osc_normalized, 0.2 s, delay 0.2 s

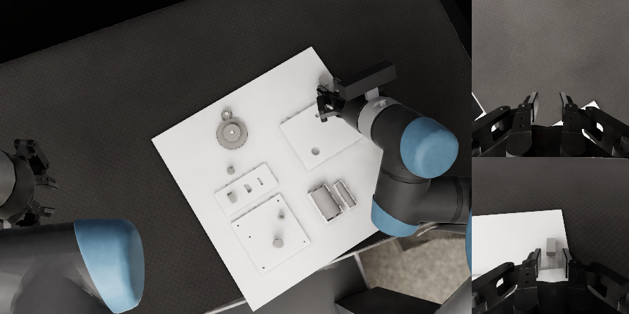R 544 -232 38, 67 9 -74, 13 -99 0, 28. L 469 280 224, 0 0 -100, 93 -37 0, 28. Camera 317 44 833, 19 -7 -98, -32 -95 0

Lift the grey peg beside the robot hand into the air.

[0.000, 0.000, 0.000, 0.000, 0.000, 0.000, 0.34, 0.000, 0.000, 0.000, 0.000, 0.000, 0.000, 0.35]
